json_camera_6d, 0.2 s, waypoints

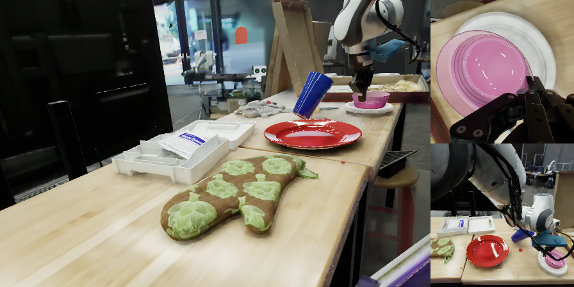R 513 -159 958, 28 85 44, -74 48 -47, 3. Camera 270, -9 -94 -32
{"arm": {"position": [0.513, -0.159, 0.958], "rotation": [0.610, 0.197, -0.768, -0.742, 0.483, -0.465], "gripper": 0.003}}

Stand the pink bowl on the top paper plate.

{"arm": {"position": [0.505, -0.156, 0.953], "rotation": [0.621, 0.197, -0.759, -0.738, 0.472, -0.482], "gripper": 0.000}}
